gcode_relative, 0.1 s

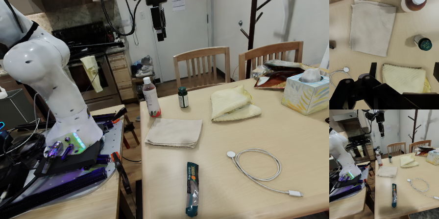R 390 82 370, -1 -6 -100, 27 96 -6, 83. Camera 298 -599 480, 6 85 -52, 97 -17 -17

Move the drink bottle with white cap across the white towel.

G91 G1 X-12.2 Y12.0 Z-16.9 A0.4 B0.1 C-2.0 S77.4
